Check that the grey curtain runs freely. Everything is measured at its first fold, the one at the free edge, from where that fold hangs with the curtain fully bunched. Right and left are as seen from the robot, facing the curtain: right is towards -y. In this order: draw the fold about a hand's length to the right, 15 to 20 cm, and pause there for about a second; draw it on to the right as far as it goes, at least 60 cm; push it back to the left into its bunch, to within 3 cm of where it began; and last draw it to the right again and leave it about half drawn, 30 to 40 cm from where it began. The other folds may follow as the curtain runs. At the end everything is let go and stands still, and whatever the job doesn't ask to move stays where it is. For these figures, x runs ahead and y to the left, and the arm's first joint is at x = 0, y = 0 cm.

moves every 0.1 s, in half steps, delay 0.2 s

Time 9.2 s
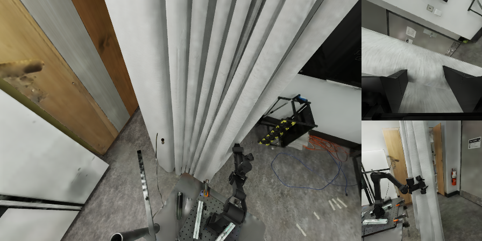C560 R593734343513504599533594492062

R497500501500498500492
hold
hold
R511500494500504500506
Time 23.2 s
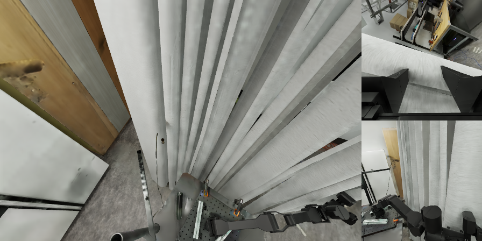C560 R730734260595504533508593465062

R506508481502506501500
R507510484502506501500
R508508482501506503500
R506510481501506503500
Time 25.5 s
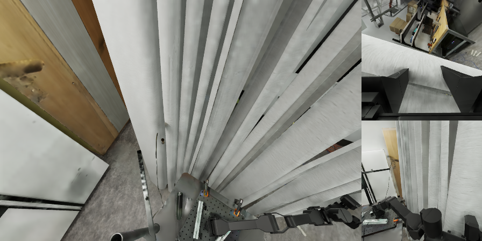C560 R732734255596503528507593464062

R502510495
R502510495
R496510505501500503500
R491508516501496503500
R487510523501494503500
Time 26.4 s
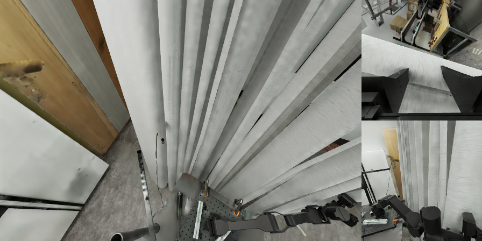C560 R730734259595503531508593465062

R487512529499490502500
R485510533500490500500
R483510532499492502500
R485510533499492502500
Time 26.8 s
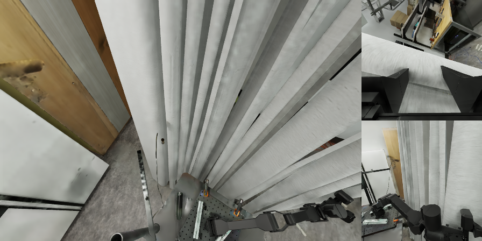C560 R727734263593503537510594467062

R485510533499490502500
R482508534499490502500
R482510534499490502500
R482508534499490502500
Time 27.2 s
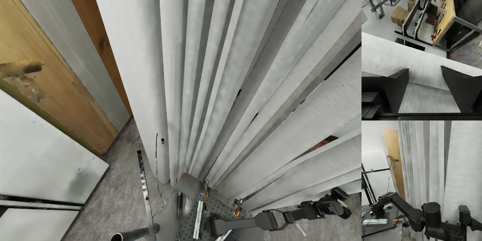C560 R725734268591503540511594468062

R484510535499490502500
R489508524497492501500
R487506523497492501500
R483506527497492501500
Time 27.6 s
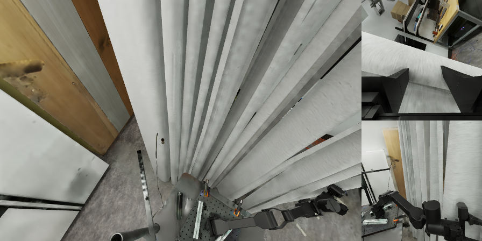C560 R722734273589503545513594469062

R480508530497492501500
R477508536499490502500
R480510535499488502500
R481508533498490499500
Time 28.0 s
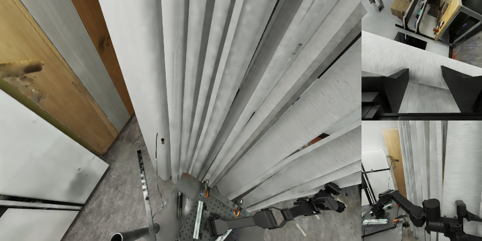C560 R719734277588503548514594470061

R479508532497490501500
R478508534497490501500
R478508534497490501500
R477506531498490499500
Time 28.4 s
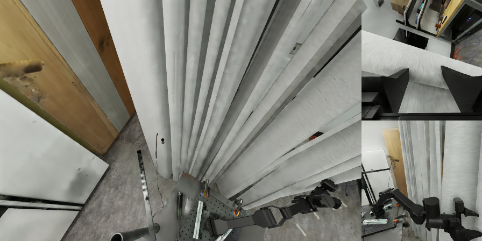C560 R716735282585503553515595471061

R474504532498490499500
R474508532497490501500
R475510530497490501500
R474504532496490498500
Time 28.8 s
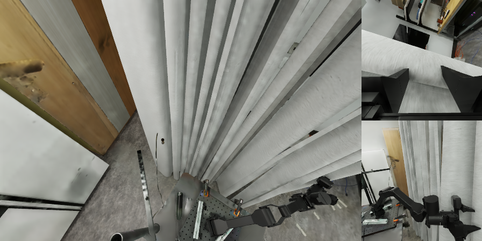C560 R712735286582502557516595472061

R474508532496490500500
R475510535497490501500
R473506530498492499500
R471506529496492498500
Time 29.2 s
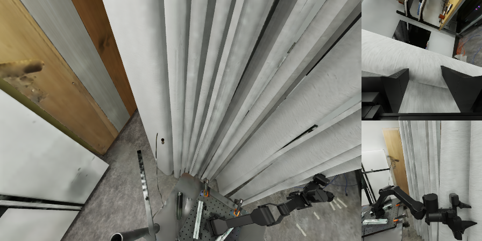C560 R708735290580502560517595473061

R471506529497490501500
R472508527497492501500
R470506528497490501500
R470506528496490498500
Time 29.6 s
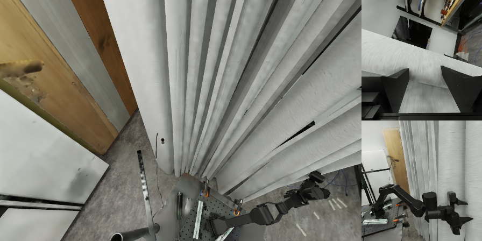C560 R703735295577502563519595474061

R471504529496492498500
R471508531497492501500
R469504525497492501500
R468506523498492499500
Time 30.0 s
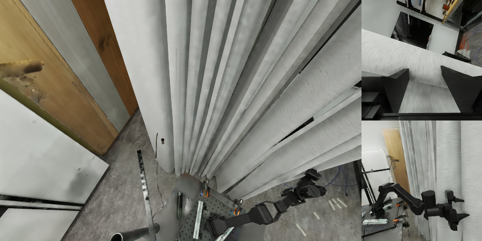C560 R699735298575503566519595474061

R467504520498492499500
R466506522496492500500
R466506522496492498500
R465502524498492499500
